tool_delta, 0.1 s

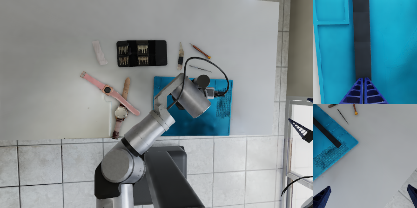R 634 649 -74, -52 67 53, 71 0 70, 103. L 235 824 -15, 26 97 -1, -3 0 -100, 5. Camera 846, 16 99 -7, 99 -16 0

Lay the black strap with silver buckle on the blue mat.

R500500500500500500500 L500500501500500500495
